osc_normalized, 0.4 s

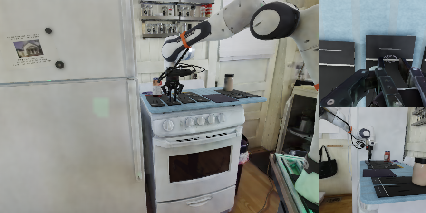R 264 629 71, 0 0 -100, -58 81 0, 28. Camera -641 331 311, 88 37 -28, 38 -92 -4

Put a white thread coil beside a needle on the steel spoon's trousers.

[0.177, -0.219, 0.250, 0.005, 0.004, -0.220, 0.37]
